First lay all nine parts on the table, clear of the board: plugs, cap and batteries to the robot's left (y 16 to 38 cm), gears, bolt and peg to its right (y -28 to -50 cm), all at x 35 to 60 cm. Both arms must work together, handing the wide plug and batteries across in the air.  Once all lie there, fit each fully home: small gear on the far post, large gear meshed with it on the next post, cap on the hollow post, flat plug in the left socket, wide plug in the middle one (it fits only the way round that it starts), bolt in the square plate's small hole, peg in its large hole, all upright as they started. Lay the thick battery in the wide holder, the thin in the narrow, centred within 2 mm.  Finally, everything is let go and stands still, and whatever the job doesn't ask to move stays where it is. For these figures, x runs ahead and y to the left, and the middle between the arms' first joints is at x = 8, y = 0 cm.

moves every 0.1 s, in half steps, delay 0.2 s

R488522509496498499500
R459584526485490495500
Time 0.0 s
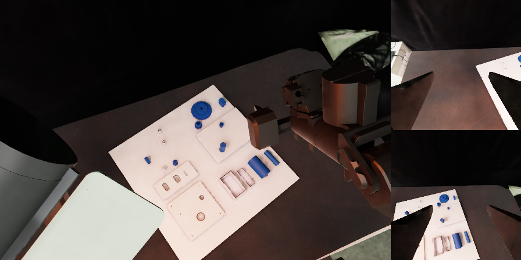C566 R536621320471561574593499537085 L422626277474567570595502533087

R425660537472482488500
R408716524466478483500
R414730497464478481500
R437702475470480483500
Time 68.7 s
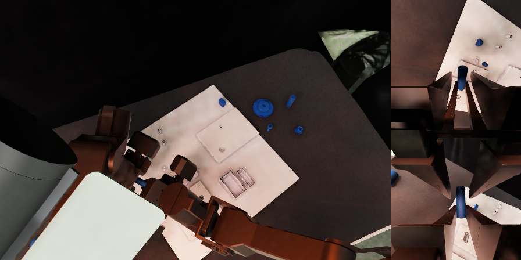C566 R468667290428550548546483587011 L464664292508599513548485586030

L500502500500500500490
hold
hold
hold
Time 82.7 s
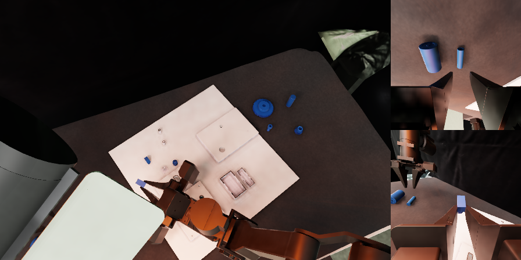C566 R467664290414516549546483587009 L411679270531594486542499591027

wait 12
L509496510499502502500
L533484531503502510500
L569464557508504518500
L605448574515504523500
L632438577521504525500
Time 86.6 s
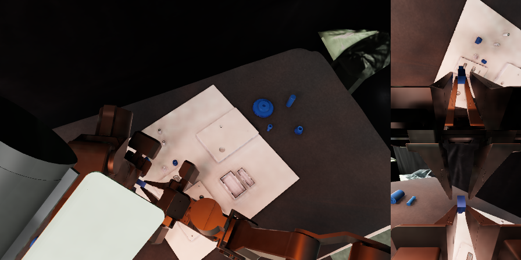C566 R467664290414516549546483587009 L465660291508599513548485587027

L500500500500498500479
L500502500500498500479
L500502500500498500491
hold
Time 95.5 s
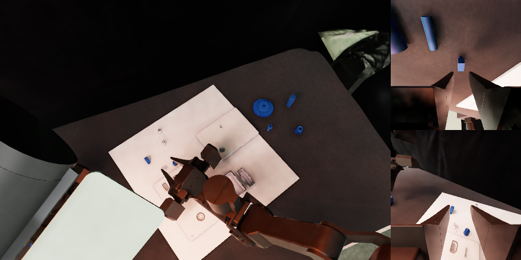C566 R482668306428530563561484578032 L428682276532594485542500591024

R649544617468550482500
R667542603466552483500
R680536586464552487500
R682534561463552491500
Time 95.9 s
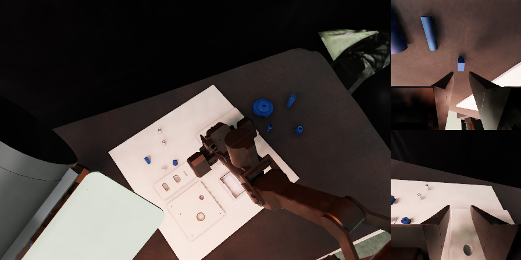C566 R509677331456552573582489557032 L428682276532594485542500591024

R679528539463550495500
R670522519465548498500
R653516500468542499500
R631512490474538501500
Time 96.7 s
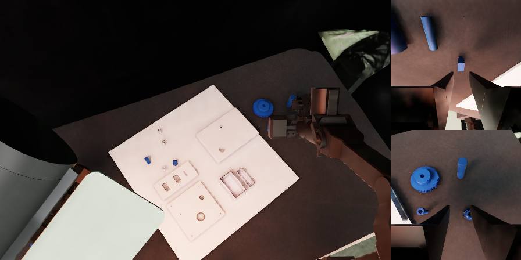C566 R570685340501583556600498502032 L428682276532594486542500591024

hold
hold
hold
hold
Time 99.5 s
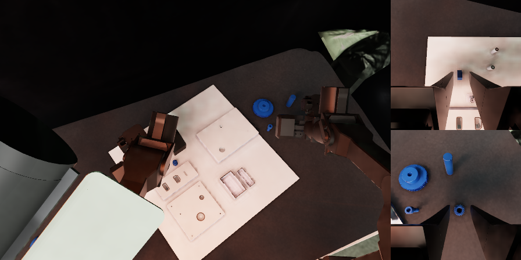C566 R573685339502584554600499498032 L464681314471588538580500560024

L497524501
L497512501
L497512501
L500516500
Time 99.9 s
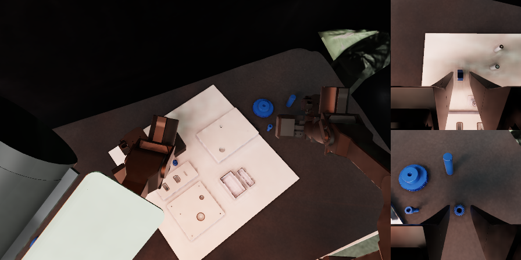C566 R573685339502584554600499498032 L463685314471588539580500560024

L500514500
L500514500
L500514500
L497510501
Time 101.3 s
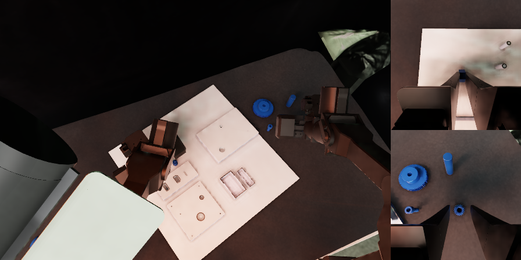C566 R573685339502584554600499498032 L463689314471588539580500560007

L503474499
L502466501
L500474500
L500488500
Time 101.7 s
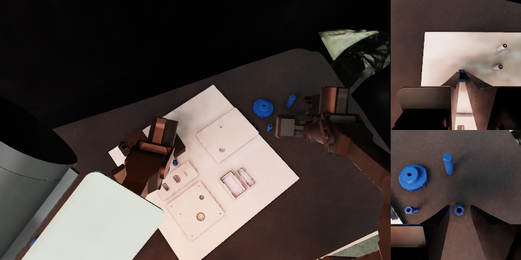C566 R573685339502584554600499498032 L463685314471588538580500561007

hold
hold
hold
hold
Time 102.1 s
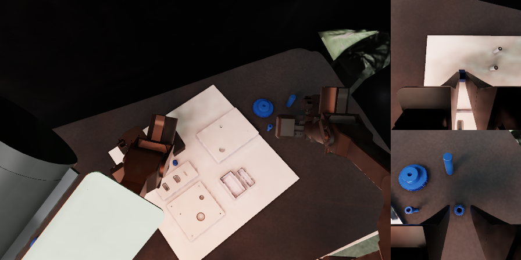C566 R573685339502584554600499498032 L463683314471588539580500561007

L480502503
L424508505498500499494
L359516502
L315518493497500501494
L306516477
L335512468501500503494
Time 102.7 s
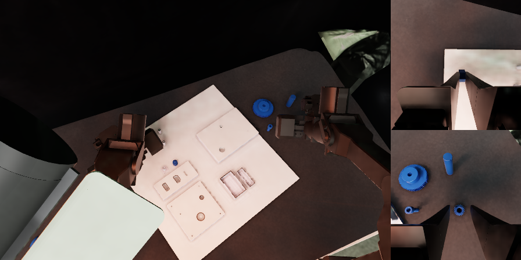C566 R573685339502584554600499498032 L444685315471588538579500561007

L392506474
L460502488
L494500498
hold
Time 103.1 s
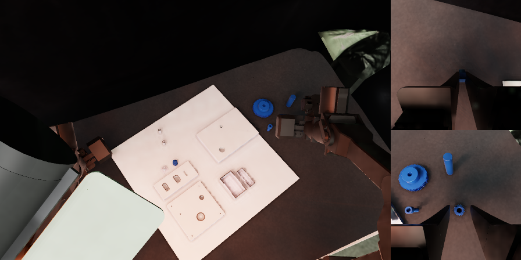C566 R573685339502584554600499498032 L416687310471588538579500561007

hold
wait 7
L500506500
L500514500
L501514503
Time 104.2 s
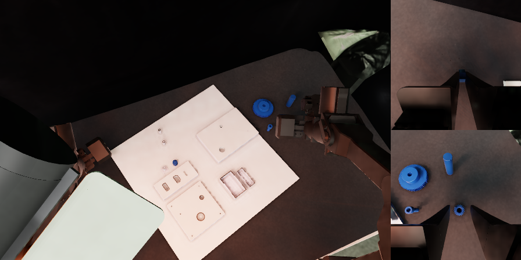C566 R573685339502584554600499498032 L416687310471588538580500560007

L500512500
L501506498
L498506499
L500506500
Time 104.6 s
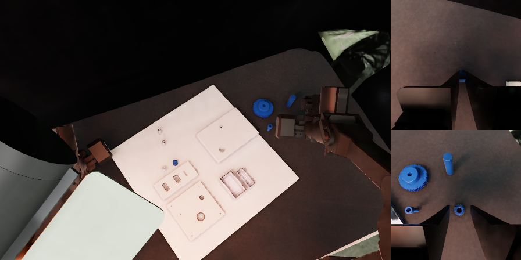C566 R573685339502584554600499498032 L416689310471588538580500560007

L500506500
hold
L500502500499500502517
L500500500499500502517
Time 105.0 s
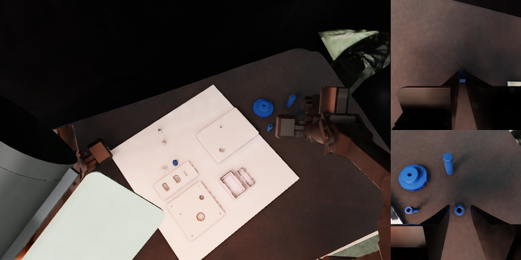C566 R573685339502584554600499498032 L416690310471588538580500560007

L500500500500500500515
hold
hold
hold
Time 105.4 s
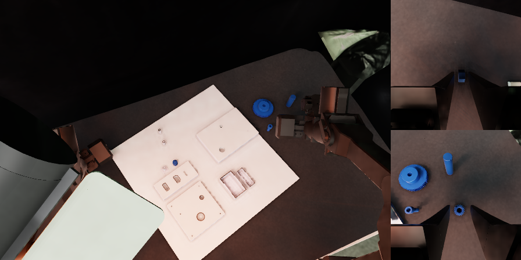C566 R573685339502584554600499498032 L416690310471588538580500560022

hold
L501494498
L501486498
L500480500
L500478500
L500478500500500500508
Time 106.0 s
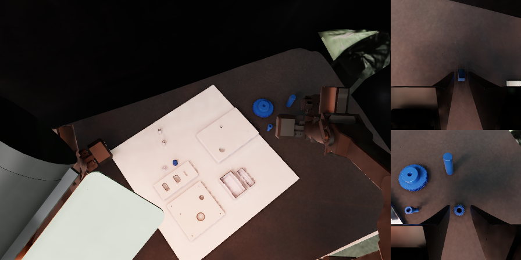C566 R573685339502584554600499498032 L416689310471588538580500560022

L498478499500500500508
L500486500
L500496500
hold
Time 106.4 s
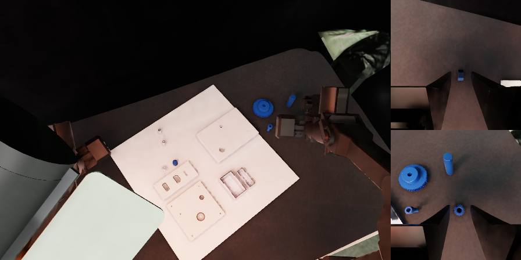C566 R573685339502584554600499498032 L416685310471588538580500560030

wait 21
L519500507500504500500
L567500522500512500500
L629498536501522503500
L681498535503528503500
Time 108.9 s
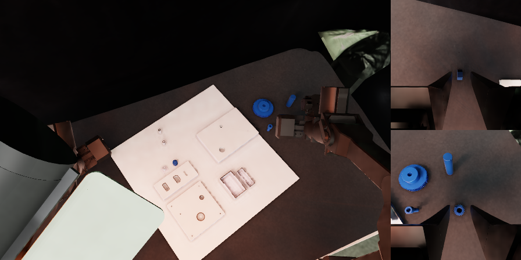C566 R573685339502584554600499498032 L419684310471588539581500559029

L710498525504532501500
L718498508506534502500
L703496492506530502500
L664498480504524501500
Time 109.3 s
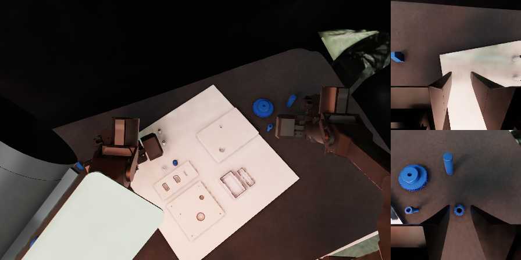C566 R573685339502584554600499498032 L455684316479586546591501542029

L599498485503514499500
L539498493502506501500
L506500500
hold
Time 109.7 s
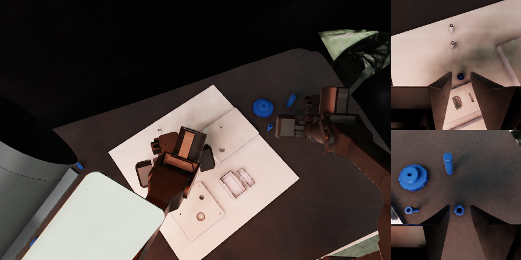C566 R573685339502584554600499498032 L483684313485585550596500528029

hold
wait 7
L500512500
L498524499
L498530499
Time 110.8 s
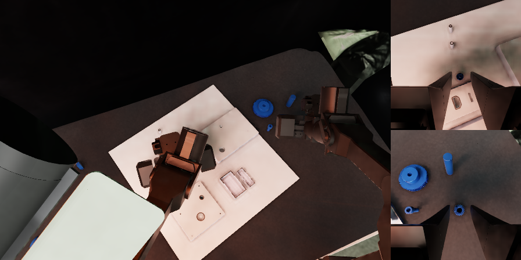C566 R573685339502584554600499498032 L483684313485585551596501528029

L498528499
L498518499
L500512500
L502510501
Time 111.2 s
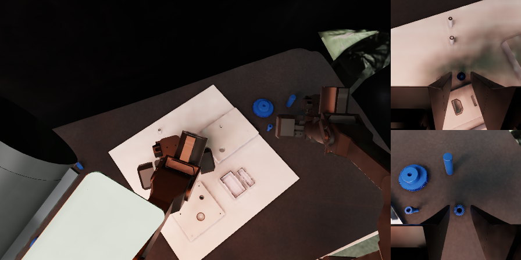C566 R573685339502584554600499498032 L483689313485585551596501528029

L500510500
hold
L501500498498500499478
L501500498498500499478
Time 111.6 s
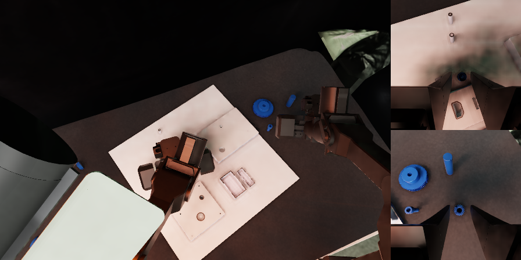C566 R573685339502584554600499498032 L483691313485585551596501528029

L501500498500500500490
hold
hold
hold
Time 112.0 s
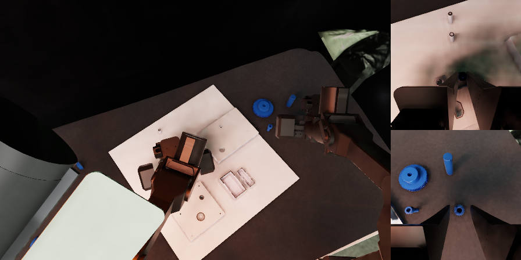C566 R573685339502584554600499498032 L483691313485585550596501528010

L499496502
L500494500
L500484500
L501474498
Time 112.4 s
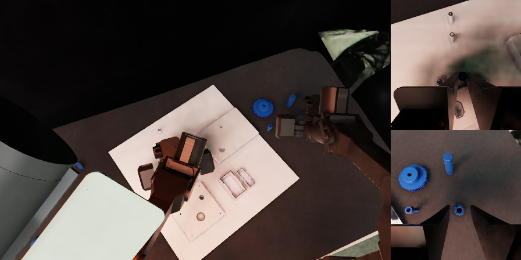C566 R573685339502584554600499498032 L482691313485585550596501528010

L500470500
L503470499
L501470498
L499472497
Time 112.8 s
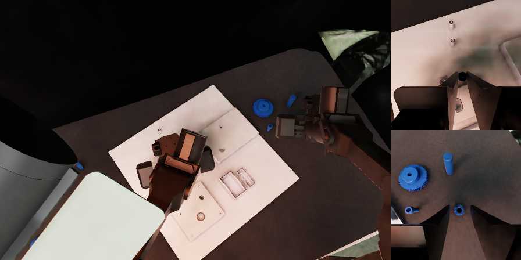C566 R573685339502584554600499498032 L483686313485585551596501528010

L500484500
L502496501
hold
hold
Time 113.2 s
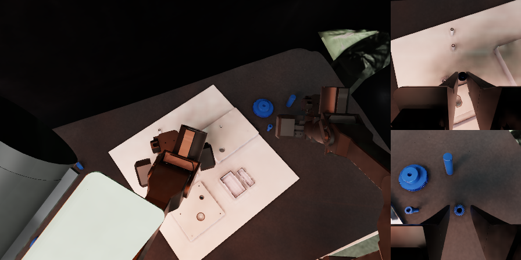C566 R573685339502584554600499498032 L482681313485585551596501528010

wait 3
L483502500
L442508501498500499500
L388516498496500499500
L345522489496500501500
L321524472
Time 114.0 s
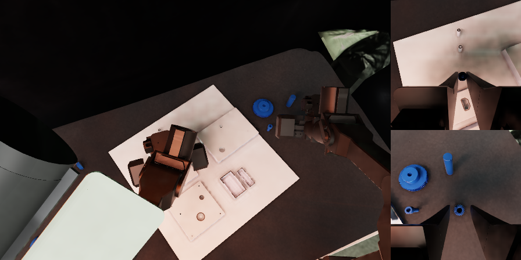C566 R573685339502584554600499498032 L475683313485585550596500528010

L315524453
L329522438499500502500
L354520433501498503500
L392514440
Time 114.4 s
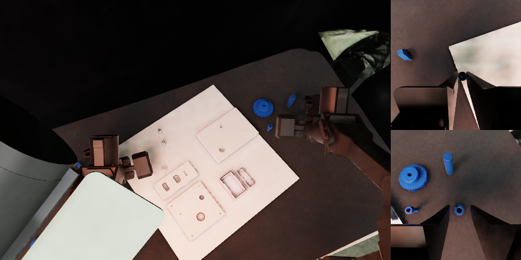C566 R573685339502584554600499498032 L440687307485586549596500529010

L436508460502500501500
L474502484
L497500497
hold
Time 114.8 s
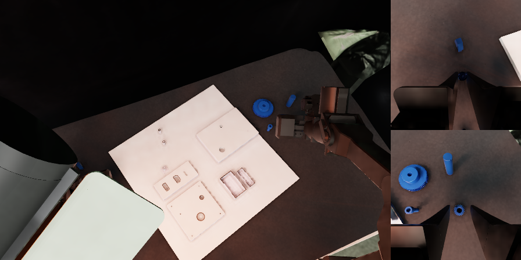C566 R573685339502584554600499498032 L421689297484585549596501529010

hold
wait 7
L498508499
L499514502
L500514500
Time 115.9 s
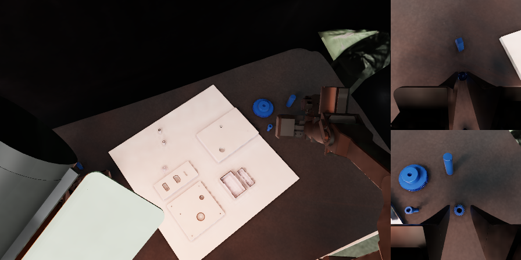C566 R573685339502584554600499498032 L421689297485585550596500529010

L500510500
L500506500
L500506500
L501508498
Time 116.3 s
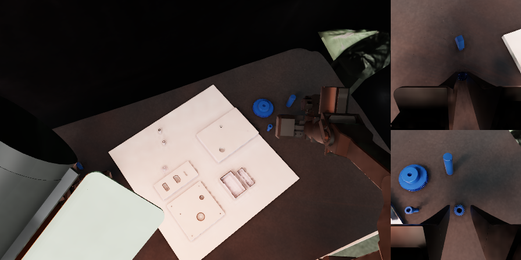C566 R573685339502584554600499498032 L421691297484585550596500529010

L501504498
hold
L498502499500500500517
L498502499500500500517
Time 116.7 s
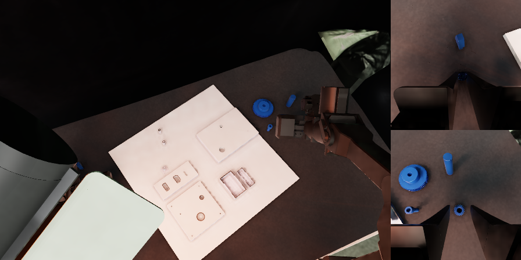C566 R573685339502584554600499498032 L421692297485585550596500529010

L500502500500500500511
hold
hold
hold
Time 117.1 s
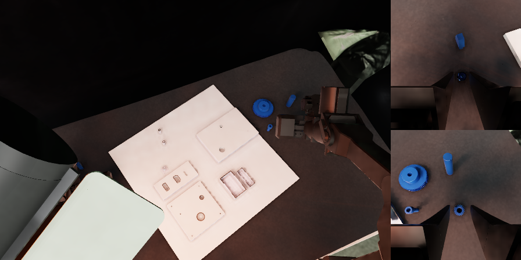C566 R573685339502584554600499498032 L421692297484585550596500529024

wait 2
L500490500
L500480500
L500474500
L501476498
L500476500
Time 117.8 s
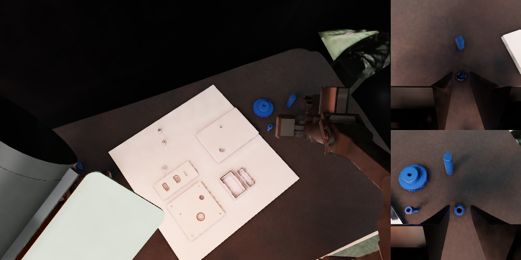C566 R573685339502584554600499498032 L421690297484585550596500529025

L500478500
L500488500
L500496500
hold
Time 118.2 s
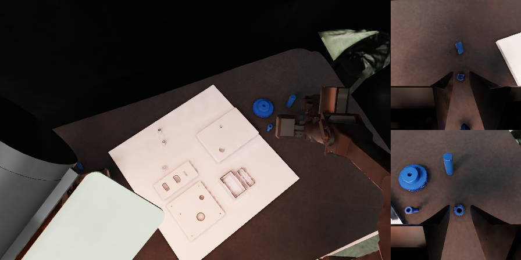C566 R573685339502584554600499498032 L421686297484585550596500529025

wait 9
L498498506498496499500
L492496523495484496500
L485494541492470493500
L479492552490462492500
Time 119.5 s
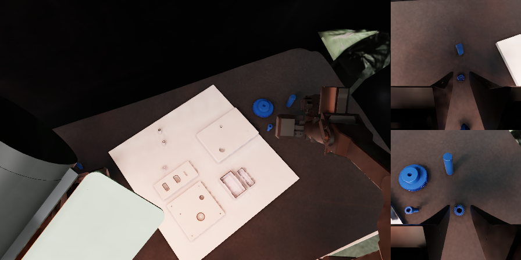C566 R573685339502584554600499498032 L421685298484586549595500531025

L479494552491460495500
L484496543492464497500
L491498526494474498500
L496500511498488499500
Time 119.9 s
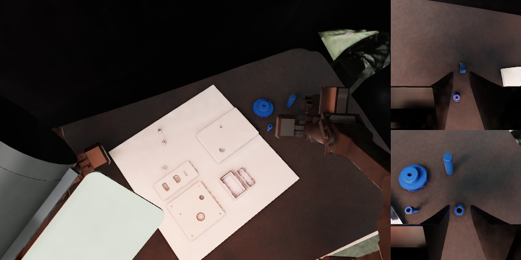C566 R573685339502584554600499498032 L417684308476589538584499554025

hold
hold
hold
hold
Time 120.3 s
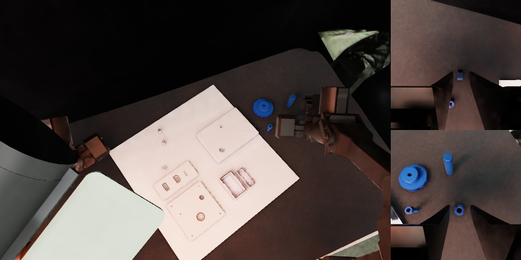C566 R573685339502584554600499498032 L416684310474590535580500561025

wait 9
L500508500
L496520499
L497522501500498500500
L497524501
L500518500
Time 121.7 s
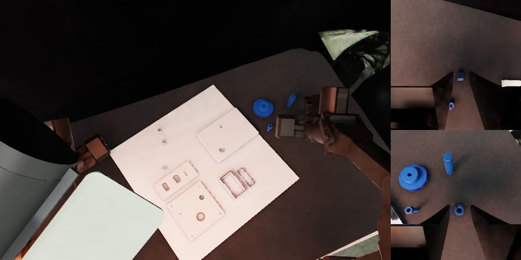C566 R573685339502584554600499498032 L416687310473590534580500561025

L502514501
L500506500
hold
L499500502500500500475
